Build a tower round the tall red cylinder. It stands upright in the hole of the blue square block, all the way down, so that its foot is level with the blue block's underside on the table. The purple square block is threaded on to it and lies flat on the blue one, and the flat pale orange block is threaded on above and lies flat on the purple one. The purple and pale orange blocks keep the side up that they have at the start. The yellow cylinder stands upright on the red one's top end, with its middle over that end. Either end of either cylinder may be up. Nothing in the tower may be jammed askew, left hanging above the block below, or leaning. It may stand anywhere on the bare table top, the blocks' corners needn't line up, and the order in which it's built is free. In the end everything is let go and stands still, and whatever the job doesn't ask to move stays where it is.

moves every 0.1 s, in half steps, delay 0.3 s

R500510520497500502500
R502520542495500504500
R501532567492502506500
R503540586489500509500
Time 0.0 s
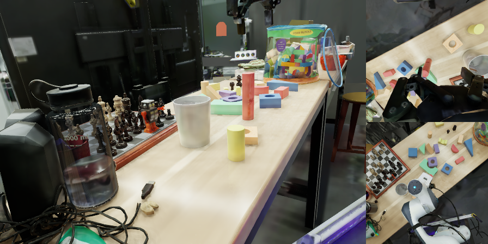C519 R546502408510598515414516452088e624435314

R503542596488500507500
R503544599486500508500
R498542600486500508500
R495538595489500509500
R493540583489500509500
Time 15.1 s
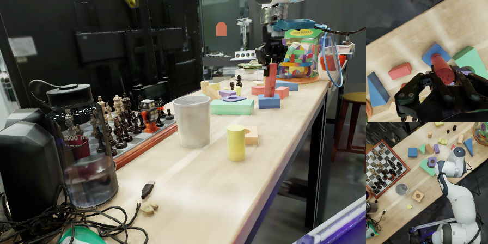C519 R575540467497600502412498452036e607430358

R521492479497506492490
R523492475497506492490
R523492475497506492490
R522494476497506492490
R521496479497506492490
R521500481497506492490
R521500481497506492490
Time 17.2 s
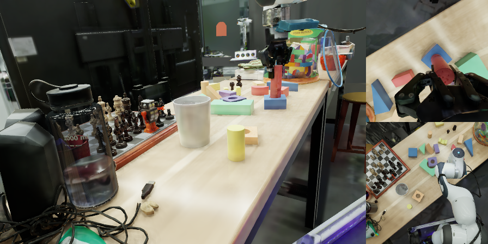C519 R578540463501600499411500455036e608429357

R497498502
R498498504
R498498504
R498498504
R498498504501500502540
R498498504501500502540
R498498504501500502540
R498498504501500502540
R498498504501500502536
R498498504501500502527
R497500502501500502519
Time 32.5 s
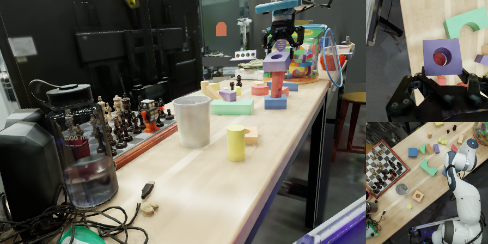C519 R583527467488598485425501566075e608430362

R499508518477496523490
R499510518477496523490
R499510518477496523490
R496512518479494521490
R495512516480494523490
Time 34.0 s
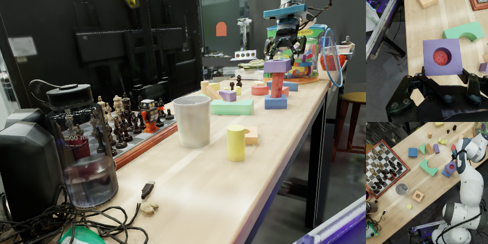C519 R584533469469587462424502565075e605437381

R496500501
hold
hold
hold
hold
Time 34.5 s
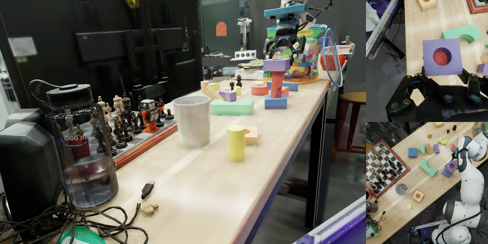C519 R584532470468586460423501564075e605438383

hold
R499508496
R498514494
R497536492502500499490
R495558491
R494580492
R494590492
R495578494504500499490
R495568494506500498490
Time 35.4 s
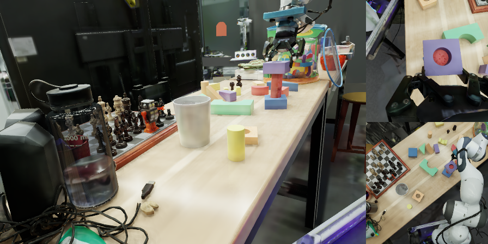C519 R583537470468586460423502564075e604439384

R495556496507500500490
R495548496507502500490
R496538495506502501490
R496534495
R498530497
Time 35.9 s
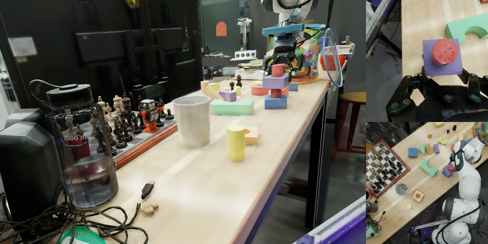C519 R582549469469586460423502564075e603441386

R498530497
R498530497
R496526498
R496526498506500498490
R496526498506500498490
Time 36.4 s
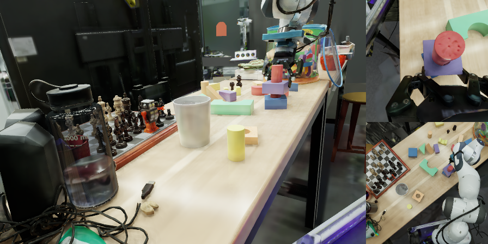C519 R582553468469586460423502564075e603441387

R498522497
R500518497
R500514497
R499512498
R499512498
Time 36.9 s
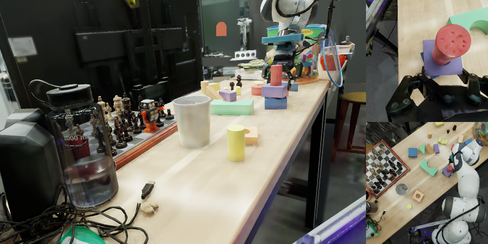C519 R582555468469586460423502564075e603442388

R499512498
R499510496
R498504497
R498500497
R498498497
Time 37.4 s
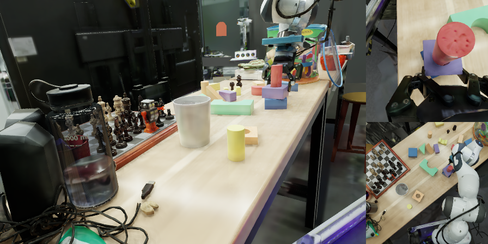C519 R582557469469587462423501564075e603442388

R499498496
R500498497
hold
hold
hold
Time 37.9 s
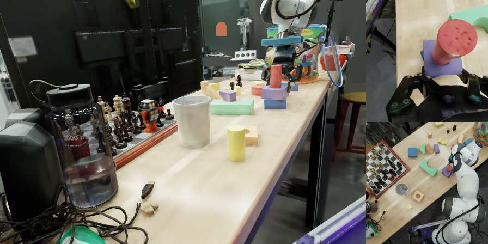C519 R581557468469587462423501564075e602441387

hold
R502498499500500500514
R502498499500500500513
R502498499500500500513
R500498500500500500508
hold
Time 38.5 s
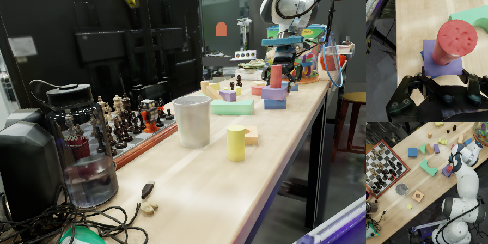C519 R582557468469587462423501564080e602441387

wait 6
R504478505
R507454510
R515412516
R523376523
R528354526498498497500
R532346528496496495500
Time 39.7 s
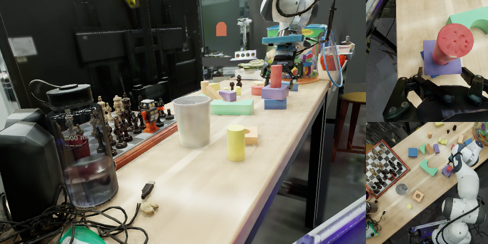C519 R582553469468587463423499564088e603440385

R510384497497492492500
R489424466497490492500
R477460450495490491500
R463490432495490491500
R458510422495490491500
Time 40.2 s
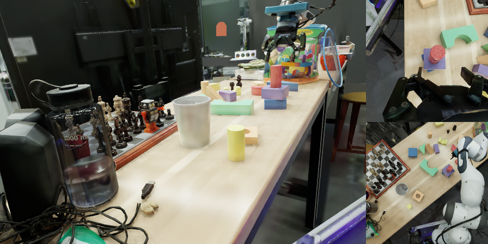C519 R583528471468588464420496560088e605437379

R454520414497492490500
R473520438500496490500
R473520438501496492500
R471518436502494493500
R462522428504494492500
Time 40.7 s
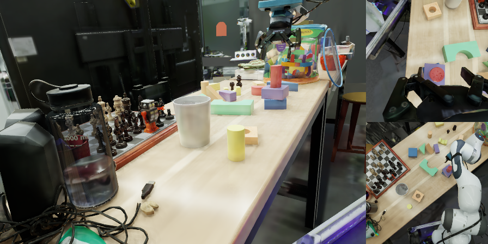C519 R574527458473587459416499554088e605433372

R473516445504496492500
R471516442504496492500
R470516438504494492500
R464520430504492492500
R474516447504496492500
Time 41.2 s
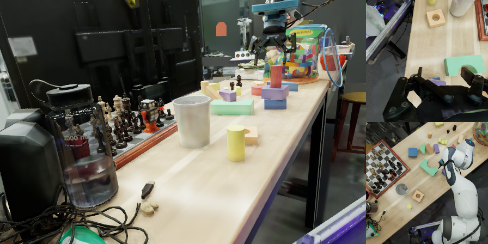C519 R566531447475587458413498549088e606431364

R471516446505496491500
R469516443507496492500
R462520434505494494500
R473514448505496494500
R469514446505496494500
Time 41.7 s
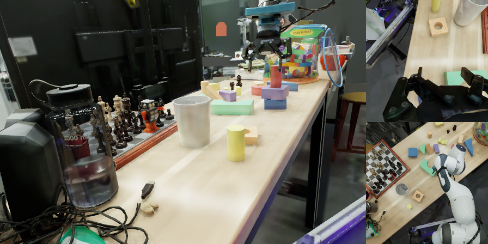C519 R558534436478588458410499544088e607429357

R465514444505496494500
R457516434504494495500
R465512451504498495500
R463512448505498496500
R457512444503498498500
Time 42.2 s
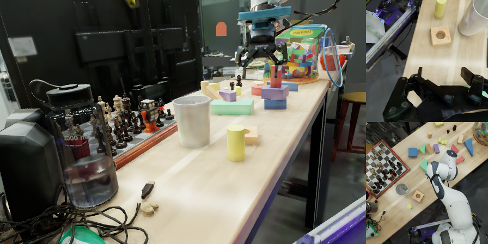C519 R551537424483589457407500537088e608429352

R450514435503496498500
R461510452
R459516450503498498500
R458522449504496499500
R453528443504496499500
